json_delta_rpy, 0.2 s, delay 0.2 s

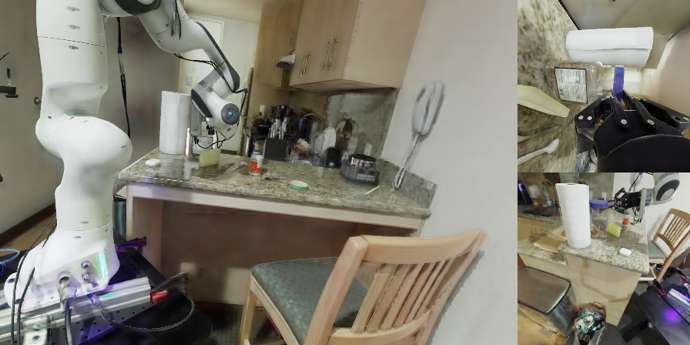R 568 282 194, 44 88 -20, 8 18 98, 21. Camera -199 -658 336, 75 60 -28, 65 -75 15

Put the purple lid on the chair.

{"arm": {"position": {"x": 0.5, "y": 0.2, "z": -0.3}, "grip": 0.19}}
